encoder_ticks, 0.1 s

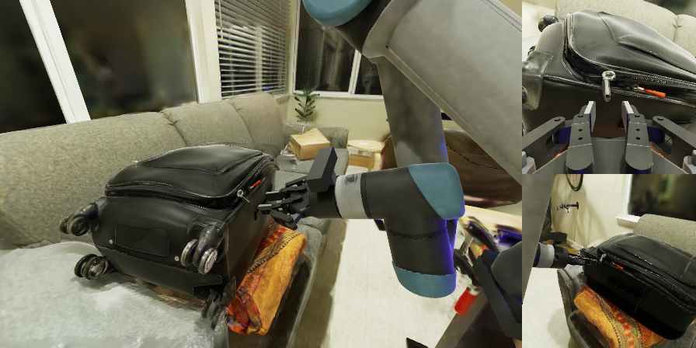R joints -196 -39 152 -270 -80 -20, 474 48 361, 92 -9 -38, 1 -97 25, 32. Camera 315 398 610, 42 -80 -43, -89 -46 -1
-182,1604,3773,-1023,1137,1824,32

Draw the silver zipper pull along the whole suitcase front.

-179,1606,3771,-1021,1133,1826,32
